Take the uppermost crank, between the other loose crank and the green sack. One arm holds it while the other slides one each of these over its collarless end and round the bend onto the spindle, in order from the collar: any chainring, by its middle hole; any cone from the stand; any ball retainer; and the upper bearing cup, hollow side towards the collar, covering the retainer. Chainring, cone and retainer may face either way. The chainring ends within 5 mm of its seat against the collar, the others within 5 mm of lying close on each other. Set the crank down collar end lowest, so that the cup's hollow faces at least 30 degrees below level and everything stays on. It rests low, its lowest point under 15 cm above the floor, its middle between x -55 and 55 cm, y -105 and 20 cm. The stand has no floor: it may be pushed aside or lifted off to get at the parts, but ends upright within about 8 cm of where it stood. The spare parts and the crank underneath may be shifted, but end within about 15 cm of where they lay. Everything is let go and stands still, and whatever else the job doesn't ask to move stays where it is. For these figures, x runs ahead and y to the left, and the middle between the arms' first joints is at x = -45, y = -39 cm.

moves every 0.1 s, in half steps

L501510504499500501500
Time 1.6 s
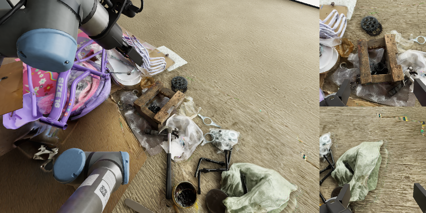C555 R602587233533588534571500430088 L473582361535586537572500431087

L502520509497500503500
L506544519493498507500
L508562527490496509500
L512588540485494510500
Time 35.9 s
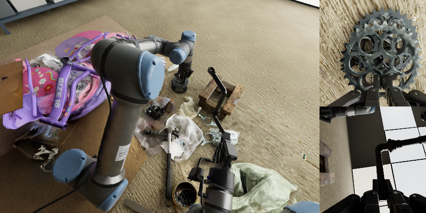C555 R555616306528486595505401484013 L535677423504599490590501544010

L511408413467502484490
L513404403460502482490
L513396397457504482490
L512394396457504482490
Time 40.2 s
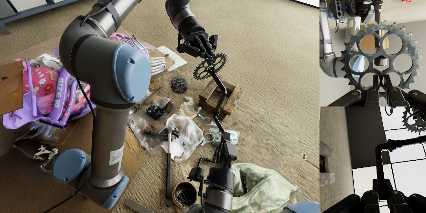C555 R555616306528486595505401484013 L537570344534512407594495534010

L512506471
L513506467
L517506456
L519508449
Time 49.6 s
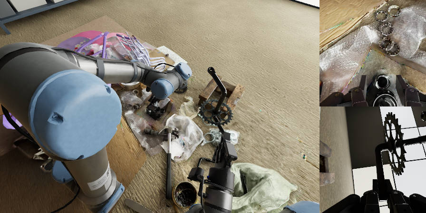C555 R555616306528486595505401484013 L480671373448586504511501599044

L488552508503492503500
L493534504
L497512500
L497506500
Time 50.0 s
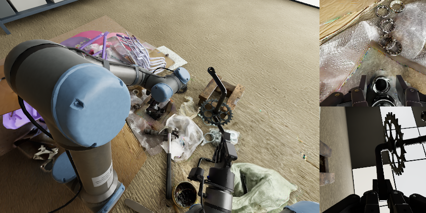C555 R555616306528486595505401484013 L479677374448585504508500600044

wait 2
L497506500
L499510501
L497520503
L497526503
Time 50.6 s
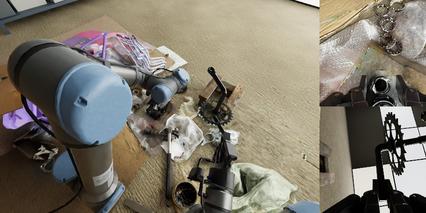C555 R555616306528486595505401484013 L479679374448585504508500600044

L497528503
L499526501
L500518500
L499514499
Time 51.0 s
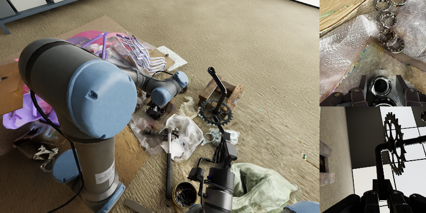C555 R555616306528486595505401484013 L479683374448585504508500600044

L499506499
L499504499
L500502500501498501460
L500502500501498501460
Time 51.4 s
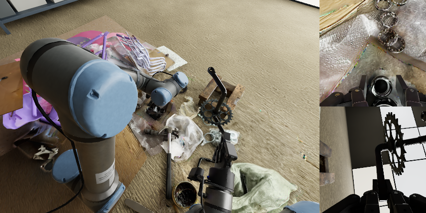C555 R555616306528486595505401484013 L478684374447585504507500600038

L500500500500500500460
L501498499500502500468
L501500499500500500468
L500500500500498500468
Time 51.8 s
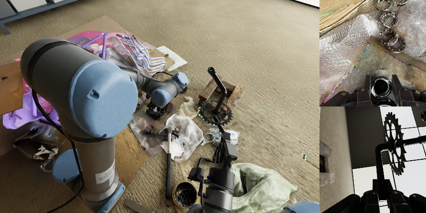C555 R555616306528486595505401484013 L479684374447585504508500600032

hold
hold
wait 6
L500498500
L500494500
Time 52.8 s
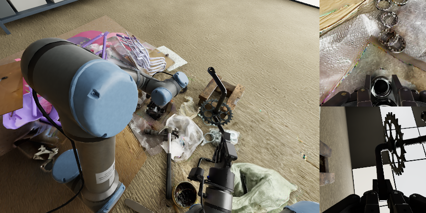C555 R555616306528486595505401484013 L479684374447585503507500600032

L500482500
L501472501
L510458502497504497490
L518448502495508491490
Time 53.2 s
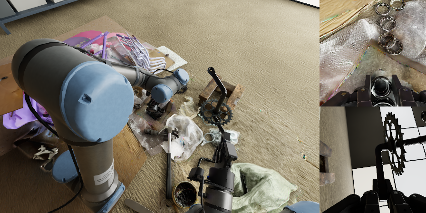C555 R555616306528486595505401484013 L479678374448585503509501600032

L537434502487514482490
L551426503483518475490
L571418501475526466490
L582412499471532459490
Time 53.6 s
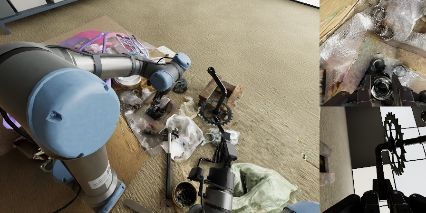C555 R555616306528486595505401484013 L489665375463593498523511597032

L594406494466536453490
L600404492466538450490
L596396484466538450490
L590390481465538451490
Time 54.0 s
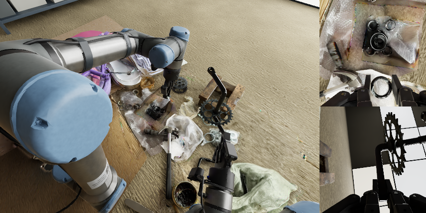C555 R555616306528486595505401484013 L507646373491598482550520584032

L582382475466536453490
L578380473467536454490
L567376470470534457490
L560370471470534457490
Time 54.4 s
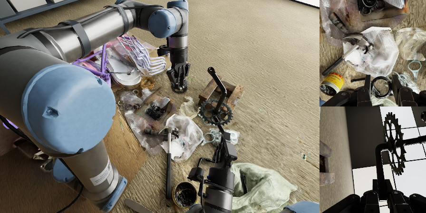C555 R555616306528486595505401484013 L521624368513591461573518566032

L550368472471532459490
L544366471470530460490
L537368472472528463490
L533368471472528463490
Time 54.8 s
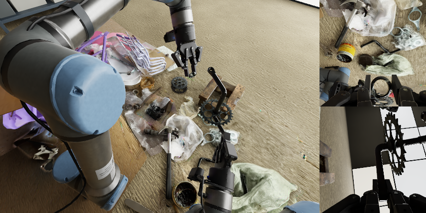C555 R555616306528486595505401484013 L528599362525577442587508548032

L527386470476524467490
L523400469480522472490
L520428469486516481490
L519444470490512485490
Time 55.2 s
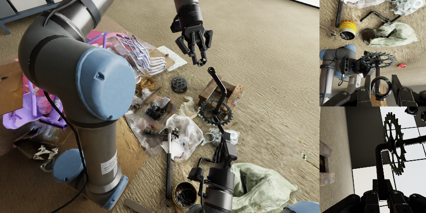C555 R555616306528486595505401484013 L532581357528565430593498536032

L516472473492506491490
L513486475497504494490
L508500482
L507500483
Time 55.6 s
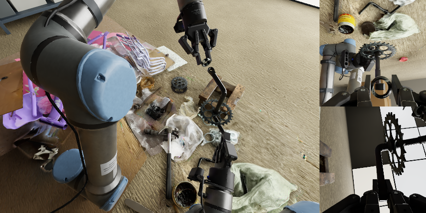C555 R555616306528486595505401484013 L534579353528563428594496534032

L503500492
L503498495
hold
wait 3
L503502495
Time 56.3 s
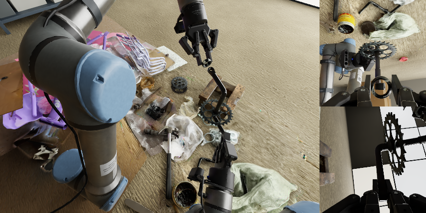C555 R555616306528486595505401484013 L534579352529563428594496534032

L505502493
L505504488
L507504483
L510504478
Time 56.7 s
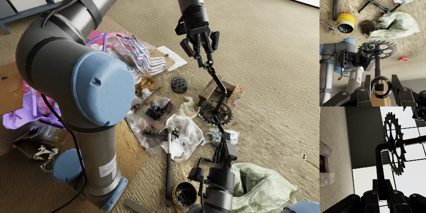C555 R555616306528486595505401484013 L536579350529563428594496534032

L511502477
L510502475
L509502474
L509504471
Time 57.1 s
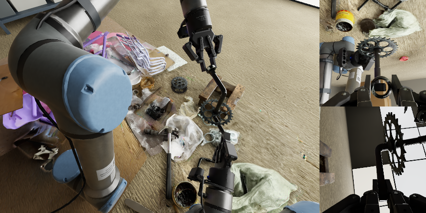C555 R555616306528486595505401484013 L537580346528563428594496534032

L510504467
L514506458
L517506453
L519506446
